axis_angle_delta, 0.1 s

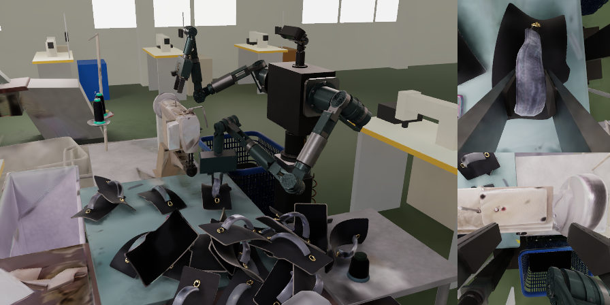R 457 -399 419, 28 -2 -96, -4 -100 1, 80. L 424 99 118, -7 -35 -93, -99 16 2, 27. Camera 944 1677 853, -32 -88 -34, -94 34 0

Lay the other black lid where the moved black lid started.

left position: 0.8 -0.2 -0.2; rotation: -0.78 -0.60 0.18 0.1; gripper: 1.9
